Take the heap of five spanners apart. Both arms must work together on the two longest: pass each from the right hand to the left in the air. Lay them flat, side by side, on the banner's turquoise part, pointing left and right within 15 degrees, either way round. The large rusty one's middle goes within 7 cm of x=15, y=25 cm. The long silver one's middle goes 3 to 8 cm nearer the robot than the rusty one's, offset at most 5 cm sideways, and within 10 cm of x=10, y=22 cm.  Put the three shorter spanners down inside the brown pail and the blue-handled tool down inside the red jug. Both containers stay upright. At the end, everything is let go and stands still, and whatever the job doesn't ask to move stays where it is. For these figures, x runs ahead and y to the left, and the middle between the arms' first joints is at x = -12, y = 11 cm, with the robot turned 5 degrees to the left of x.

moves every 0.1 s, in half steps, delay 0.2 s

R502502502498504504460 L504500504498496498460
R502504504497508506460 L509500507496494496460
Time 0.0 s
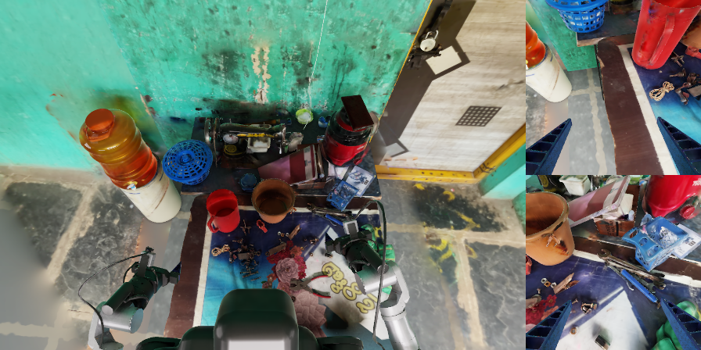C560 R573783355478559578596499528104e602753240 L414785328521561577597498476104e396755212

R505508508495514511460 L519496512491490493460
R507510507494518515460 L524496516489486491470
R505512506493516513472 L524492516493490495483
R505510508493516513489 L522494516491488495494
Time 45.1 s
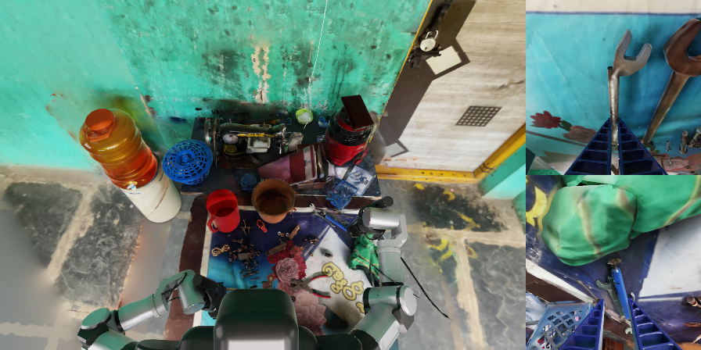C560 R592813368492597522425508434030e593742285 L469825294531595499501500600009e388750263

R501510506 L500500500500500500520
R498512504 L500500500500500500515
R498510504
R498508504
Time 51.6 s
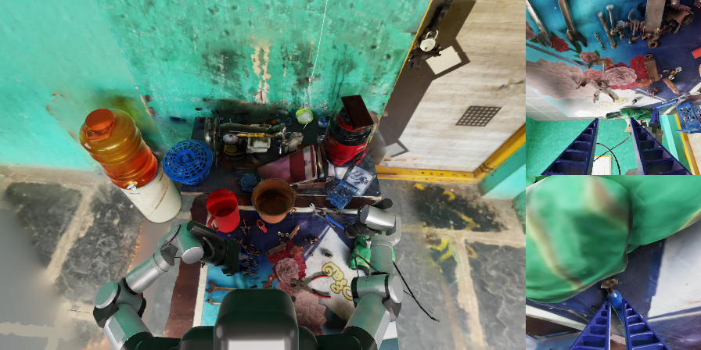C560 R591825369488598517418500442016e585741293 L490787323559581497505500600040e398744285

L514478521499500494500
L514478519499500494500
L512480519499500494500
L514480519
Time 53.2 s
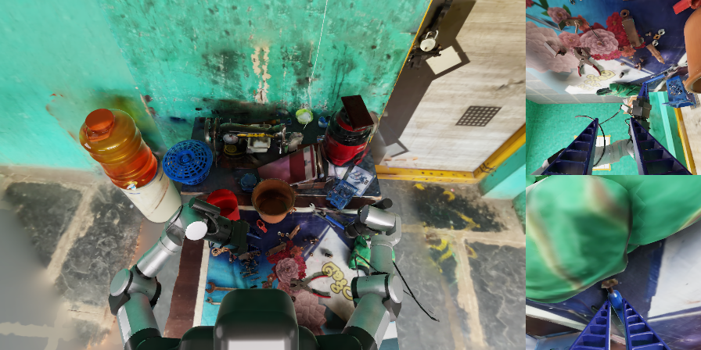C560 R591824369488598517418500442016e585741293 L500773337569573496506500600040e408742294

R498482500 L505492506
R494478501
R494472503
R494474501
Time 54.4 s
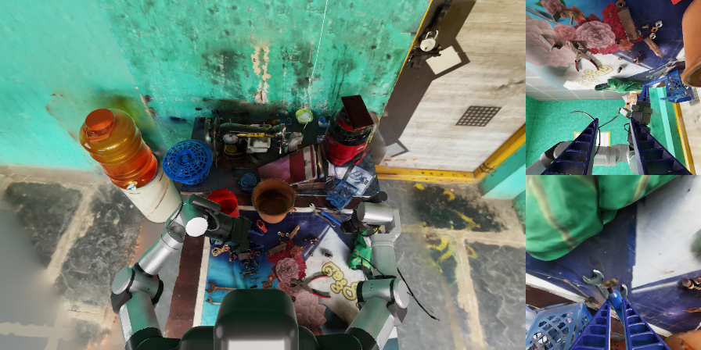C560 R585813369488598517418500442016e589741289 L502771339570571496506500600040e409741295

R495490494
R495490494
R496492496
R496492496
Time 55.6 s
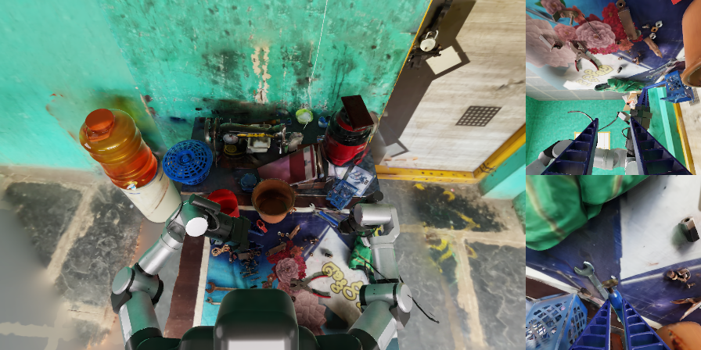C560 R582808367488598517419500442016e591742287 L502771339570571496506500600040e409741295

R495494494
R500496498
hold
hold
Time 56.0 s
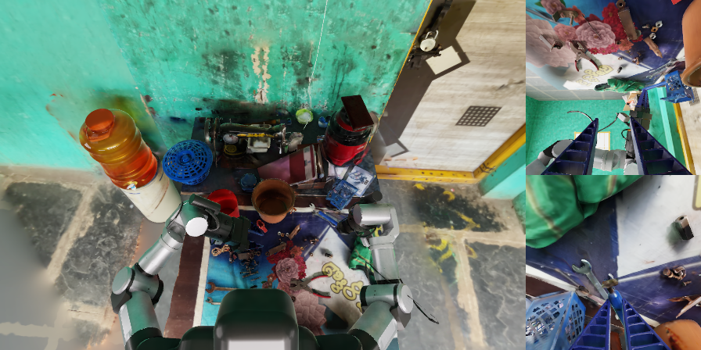C560 R580807366488598517419500442016e591742286 L502771339570571496506500600040e409741295

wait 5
R488498497500496502490e502504496
R453490491505486510490e505510487
R410476482510474519490e508518477
R376464465513464525490e509522469
R355452445513458529490e510524465
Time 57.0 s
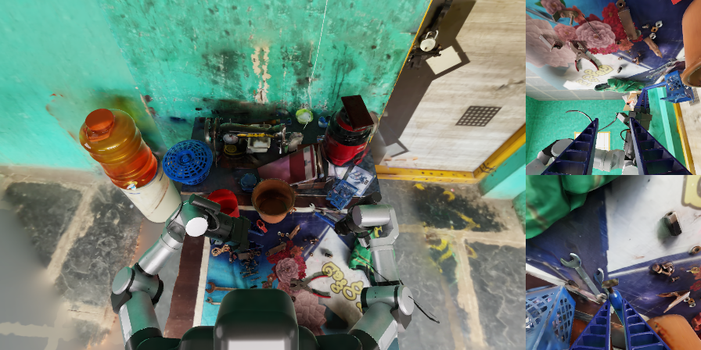C560 R576806365484597518421498439016e592743285 L502771339570571496506500600040e409741295

R351446423513454529490e510526461
R361442408511452529490e508524461
R381446402509456525490e506520465
R411456417508468519490e507516469
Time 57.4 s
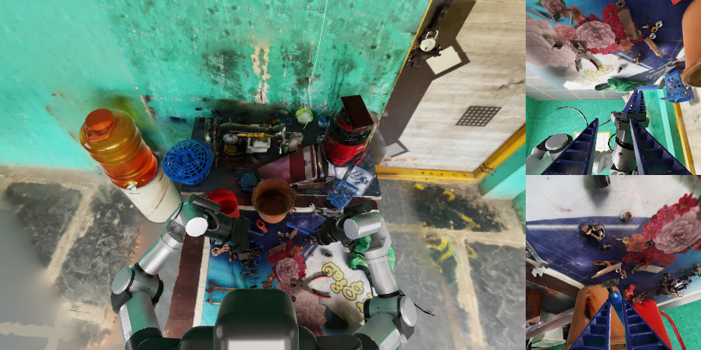C560 R545795352456588517447490416016e594748277 L502771339570571496506500600040e409741295

R446472443505480512490e504510479
R480488478503492506490e501504492
R494496497
hold
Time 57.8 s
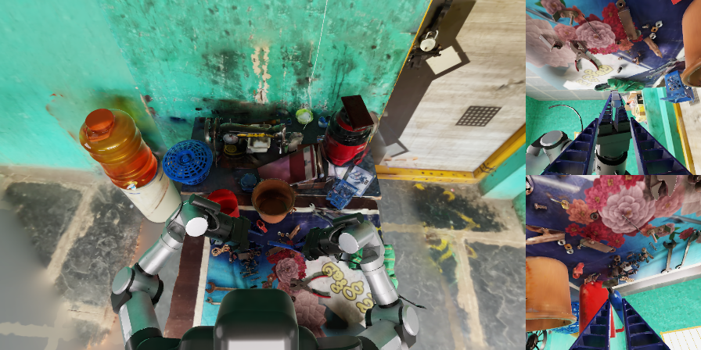C560 R529787338443582510467488406016e595751272 L502771339570571496506500600040e409741295

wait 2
L508508499
L514516501
L518522500
L518524500
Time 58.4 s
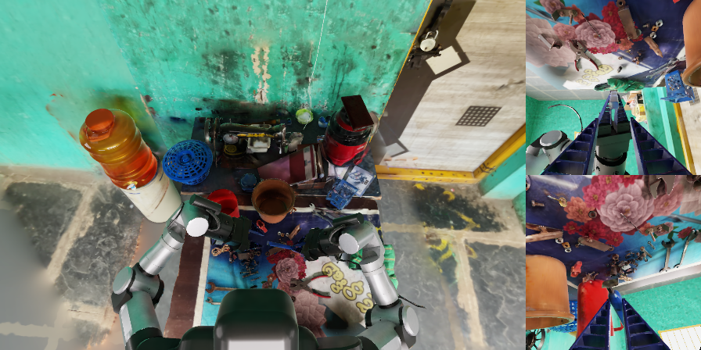C560 R529787337442581510467488406016e595751272 L503771338570571496506500600040e410742295

L520524498
L518524498
L516522498
L516522498
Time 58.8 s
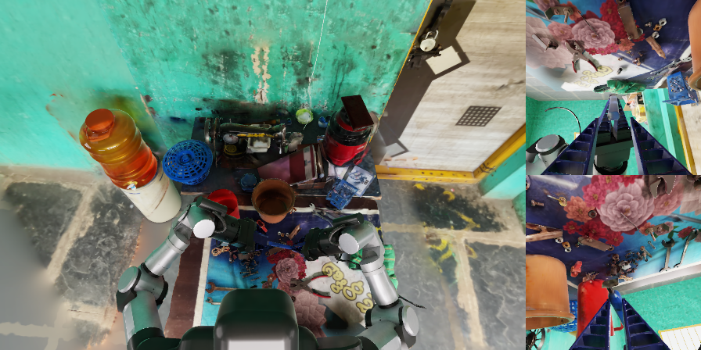C560 R529787337442581510467488406016e595751272 L507775338570571496506500600040e413744295

L510514499500500498460
L502508500500500498460
L498504500500500500475
L498502500500500500488
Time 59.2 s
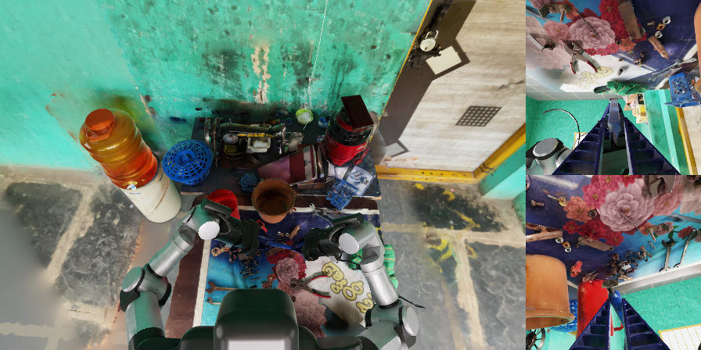C560 R529787337442581510467488406016e595751272 L510778338571570496506500600025e414745295

L500502500500500500488
L500502500500500500488
R500500500500500500516
R500500500500500500516
R500500500500500500512
hold
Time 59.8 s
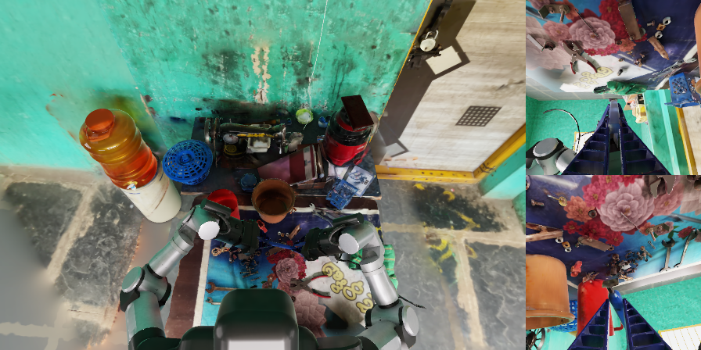C560 R529787337442581510467488406023e595751272 L509778338571570495506500600013e414745295

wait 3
R506492499 L498500500
R512484499
R522482502502502498500 L492496503502502502490
R525484505502504498500e522480496 L488492505505504506490
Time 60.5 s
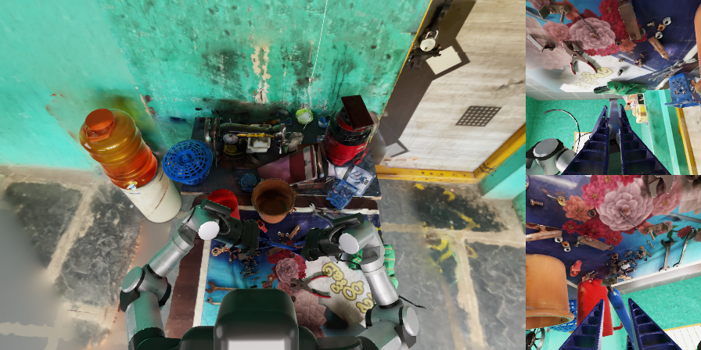C560 R529786337442581510467488406030e596751272 L509779338571570495506500600013e414745295

R526486503500506498500e521480494 L487488509505504506490
R525500507498508498540 L485484514507508507490
R521510512500510498540 L484482516507510509490
R524514516500512498533 L484478518507510509490
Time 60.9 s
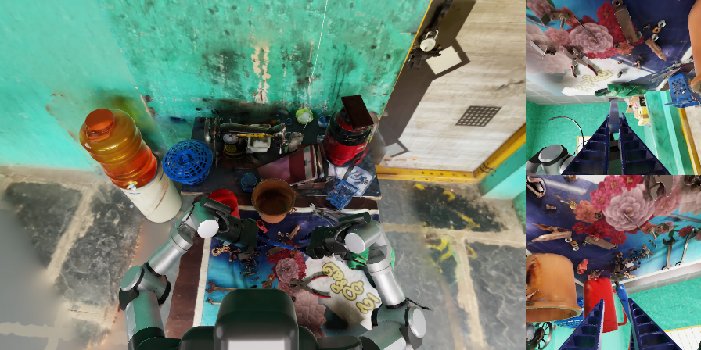C560 R533783338443582512464489407037e599748271 L507777339568573495509498600013e414743296

R524514516500512498513 L484480516507510509490
R517510512500508498500 L489486511505506506490
R515512510500508498500 L489486511505506506490
R520516514500510498500 L485482514507508509490
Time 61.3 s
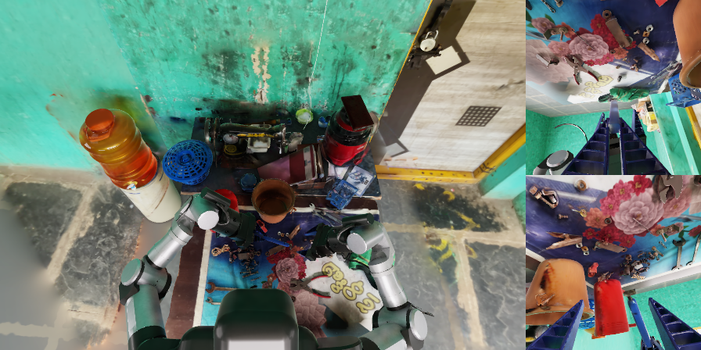C560 R537785341445582516458490410076e599748270 L504774342563577494517494598013e416738300

R522518516500512498500 L484478516509510509490
R520518518500512498500 L484478516509510509490
R518516514500510498500 L485482514507508509490
R517516512500510498500 L486482516507508509490
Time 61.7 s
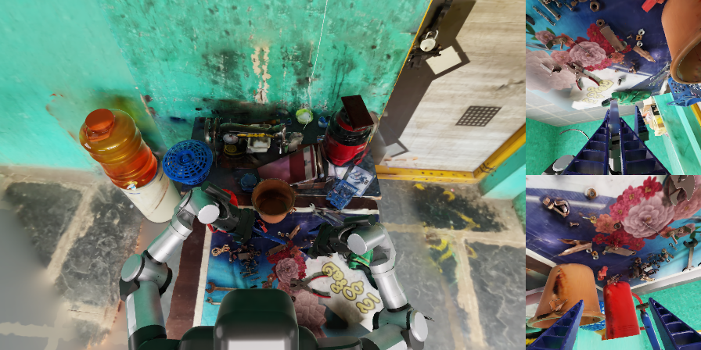C560 R540788344447583520452491413076e600748269 L501771345558581494523490597013e417733303

R520518514500512498500 L484482516507508509490
R520518516500512498500 L484478518509510509490
R520518516500512498500 L484478518509510509490
R517516512500510500500 L486482516507508509490
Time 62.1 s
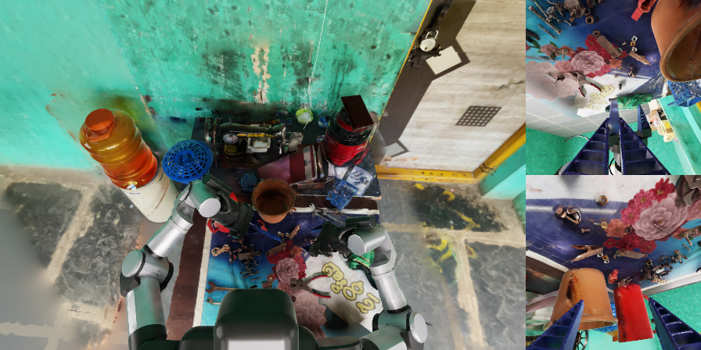C560 R543790347450583524446492416076e599749268 L498767348553585495531487594013e419728305

R517518510498510500500 L485482514507508509490
R522518514500510498500 L484480516507508509490
R522518516500512498500 L484478518509510509490
R520520516500512498500 L484480518509510511490e505456508
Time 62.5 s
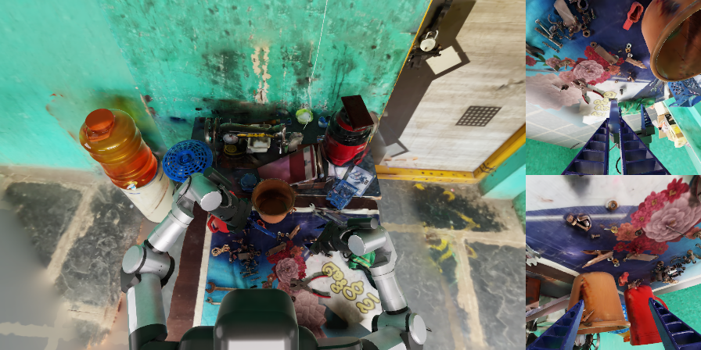C560 R546793350452583528440492420076e599750267 L495764351547588496538484591013e421722307

R517516512500510498500 L487482513507508509490e503458506
R517518510498510498500 L484482516507508509490
R519520512498510498500 L485480514507510509490
R520520514500510498500 L486478516507510509490
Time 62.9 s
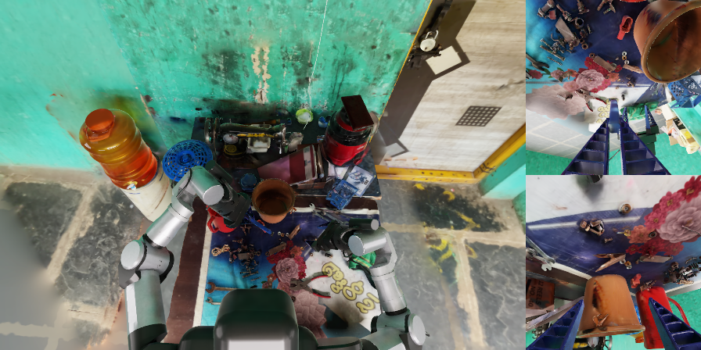C560 R549796354456584532434494425076e599751267 L492760354540592498545481587013e423715309

R520520514500512498500 L486478516509510509490
R515518510498510498500 L487482513507506507490e504464502
R515518510498510498500 L485482514507508509490e504462502
R518518514500510498500 L480480518509508511490
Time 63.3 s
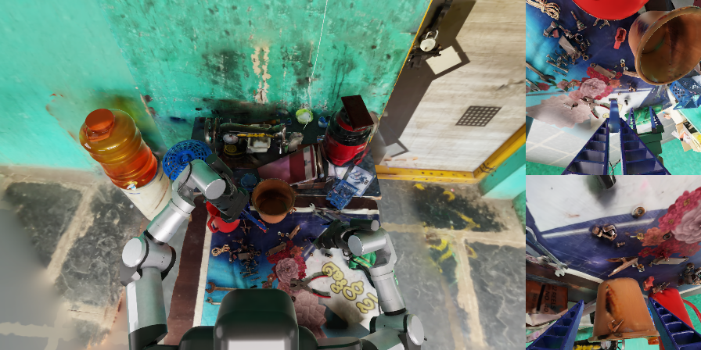C560 R552799357459584535429495430076e598752267 L489757357535594501552480583013e425711309

R518518514500510498500 L484478518509510509490
R520520514500512498500 L484480516507510509490
R515516512500510498500 L487482513505506510490
R517518510500510498500 L487482513507508509490e510466497
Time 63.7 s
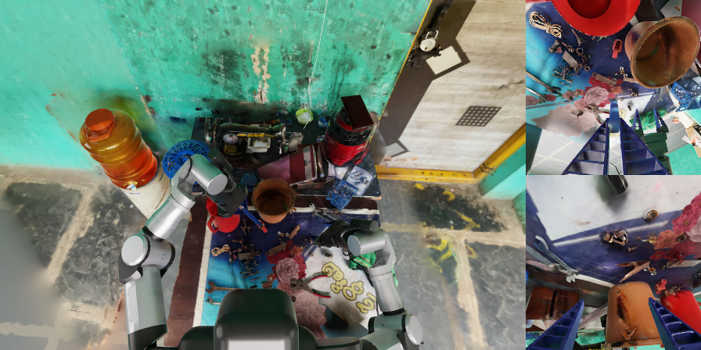C560 R555802359462585538424495435076e597753267 L486754360529596504559479578013e427705310

R520520514500510498500 L486482516509510509490e508464497
R520522514500510498500 L478480520509508511490
R520520514500512498500 L482480518509510509490
R513514513500510498500 L487484513507508507490
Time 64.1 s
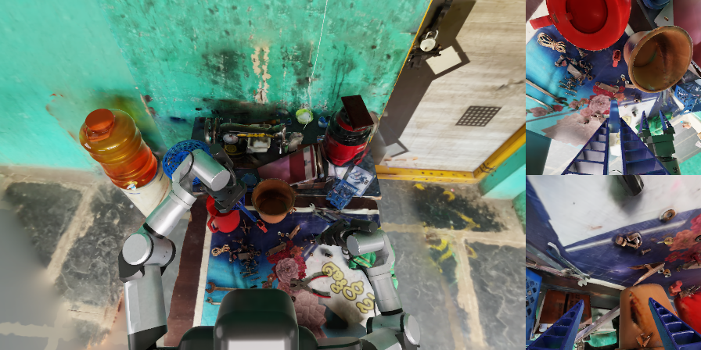C560 R559805363467585541419497442076e596754267 L483750363522597507566480572013e430699309

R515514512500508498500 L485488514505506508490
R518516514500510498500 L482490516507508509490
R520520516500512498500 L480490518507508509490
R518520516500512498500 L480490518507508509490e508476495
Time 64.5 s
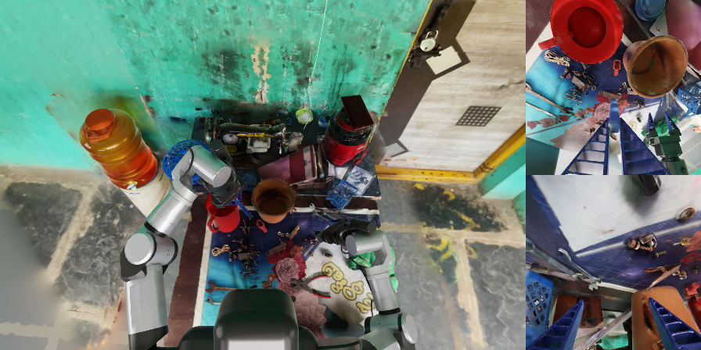C560 R562808366471585544415498448076e595755267 L479747366517598511572480567013e432695309

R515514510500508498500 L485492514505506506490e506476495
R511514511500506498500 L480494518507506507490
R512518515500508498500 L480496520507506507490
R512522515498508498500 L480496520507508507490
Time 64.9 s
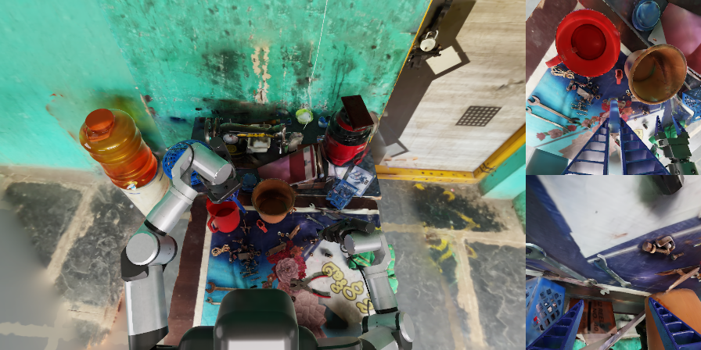C560 R565811369475585546411499454076e593756268 L476746370512598514577482561013e434692309

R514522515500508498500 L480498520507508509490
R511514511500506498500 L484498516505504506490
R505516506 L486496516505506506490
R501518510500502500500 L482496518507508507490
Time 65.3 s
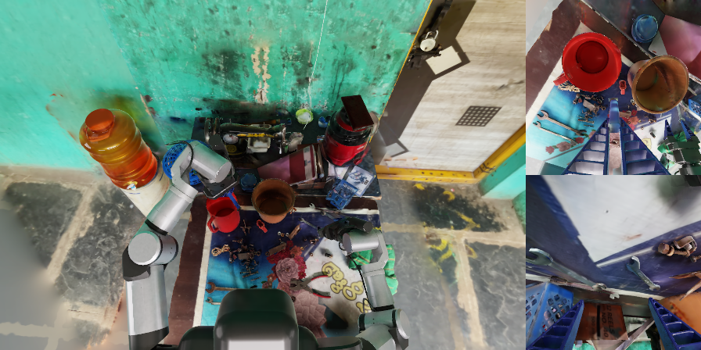C560 R567815372479585548409500459076e591756270 L471746374507598518581484556013e435692309

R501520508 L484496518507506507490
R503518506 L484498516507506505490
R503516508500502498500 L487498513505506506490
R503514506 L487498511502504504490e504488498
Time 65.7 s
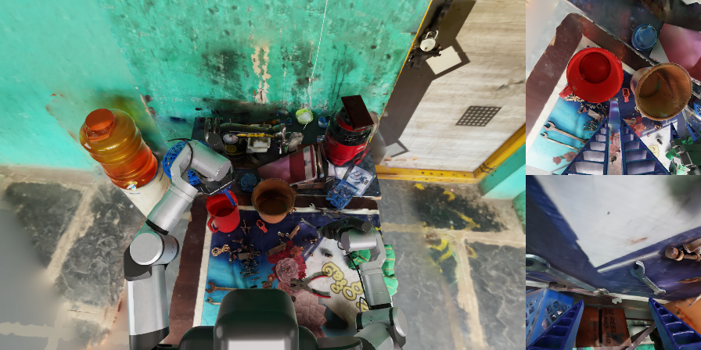C560 R567818374479585548409500460076e590757271 L468746377504597522585485551013e436691309

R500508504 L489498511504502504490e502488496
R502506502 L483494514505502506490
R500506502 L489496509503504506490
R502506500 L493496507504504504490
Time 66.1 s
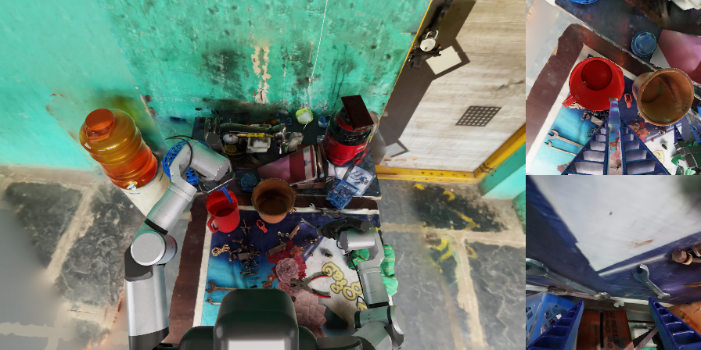C560 R567819375480585548408501460076e588757272 L466746380501597525587486548013e436690308

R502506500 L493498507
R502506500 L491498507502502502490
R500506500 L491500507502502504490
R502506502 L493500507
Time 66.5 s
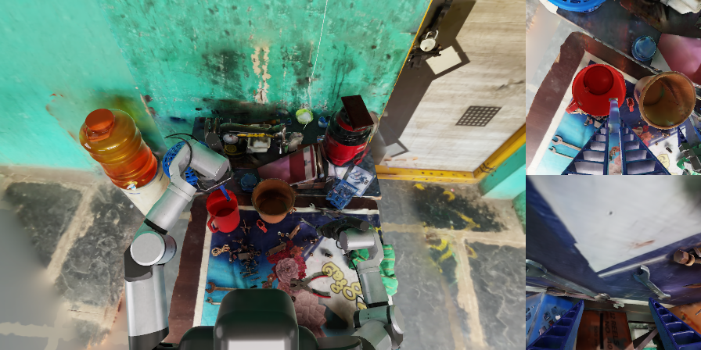C560 R567820376480585548408501460076e588757273 L464746381500596527588487545013e436690308

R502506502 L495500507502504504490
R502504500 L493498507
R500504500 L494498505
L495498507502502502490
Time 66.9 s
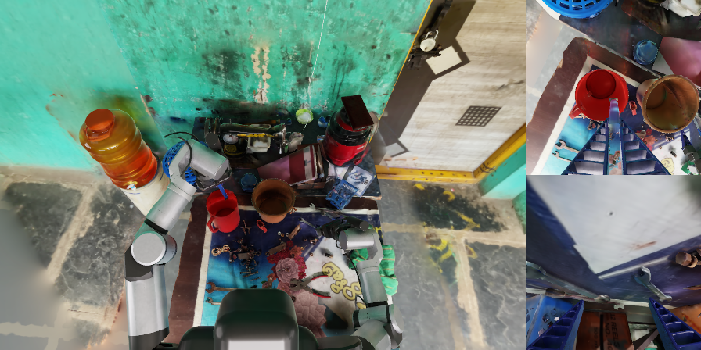C560 R567821376480585548408501460076e588758273 L462746383498596528589489544013e436690308

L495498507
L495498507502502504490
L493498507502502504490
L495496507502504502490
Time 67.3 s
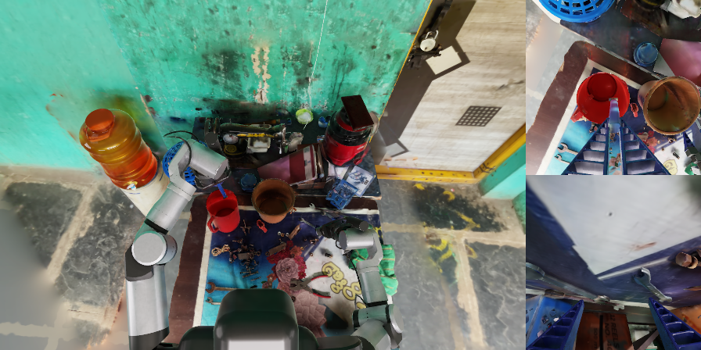C560 R567821376480585548408501460076e588758273 L461746384497596529590490542013e436690308

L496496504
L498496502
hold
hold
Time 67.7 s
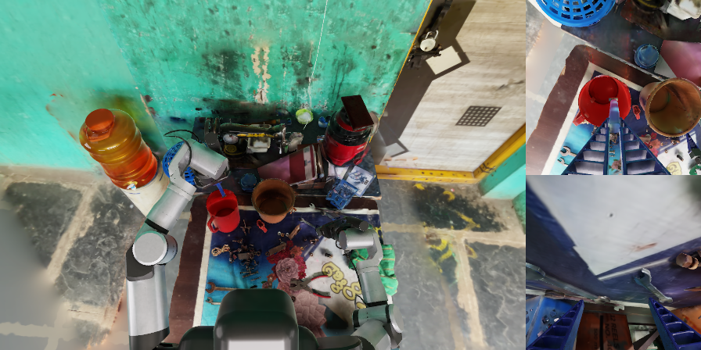C560 R567821376480585548408501460076e588758273 L461746385497595530591490540013e437690308

R498496498498496500460
R496492498496492498460
R494488497493484495460
R489486493491476493478
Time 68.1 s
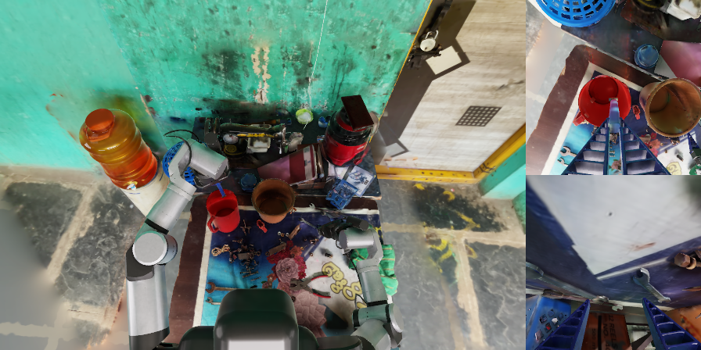C560 R567821376479586547409501459063e588757273 L461746385497595530591490540013e437690308

R489490493491474493491
R489494495489472493500
R487500493489470491500
R487498493489470491500
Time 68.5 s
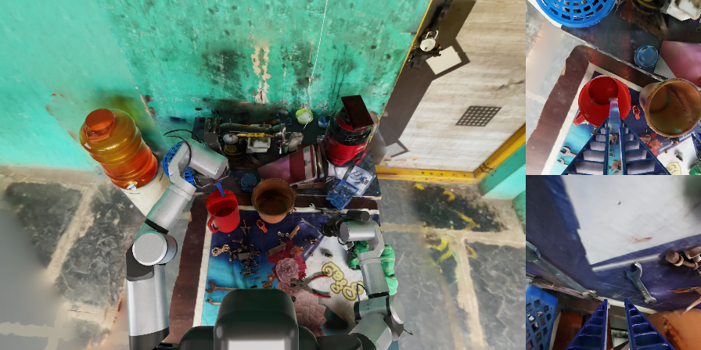C560 R564819375476590538418502443022e588753280 L461746385497595530591490541013e437690308

R487502491489470491500
R487502493489474493500
R489502495492484497500
R492504497494486497500
